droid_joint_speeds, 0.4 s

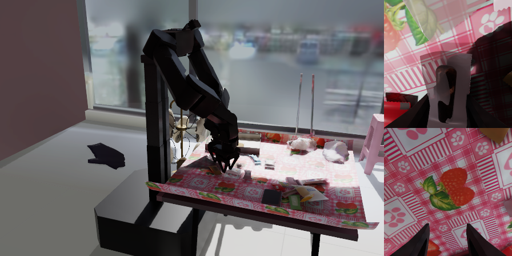R joints -59 46 104 -90 41 55 -13, 461 -289 97, -1 1 -100, 44 90 0, 42. L joints 27 -4 -90 78 50 59 -66, 354 -42 17, -2 2 -100, -36 -93 -2, 41. Torso joints 100. Base. Camera 748 -1611 778, -30 89 -34, 95 32 0

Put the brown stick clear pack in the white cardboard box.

[0.00, 0.00, 0.00, 0.00, 0.00, 0.00, 0.00, 0.58, 0.17, -0.19, -0.06, 0.47, -0.06, 0.27, -0.30, 0.65, 0.000, 0.000, 0.000, -0.003]
